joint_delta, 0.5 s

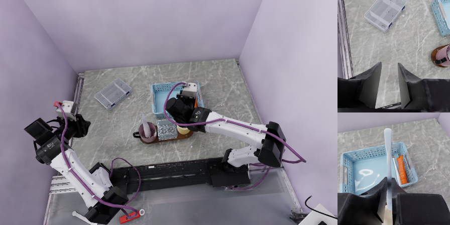R joints 57 77 61 -27 66 39, 294 -119 250, 93 -24 -28, -24 -97 2, 9. L joints 43 44 55 -57 47 35, 207 347 261, 85 -21 -48, -23 -97 2, 34. Camera -148 -1 940, 47 -3 -88, -10 -100 -2

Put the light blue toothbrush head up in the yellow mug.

R533468458527538497491 L500500500500500500501
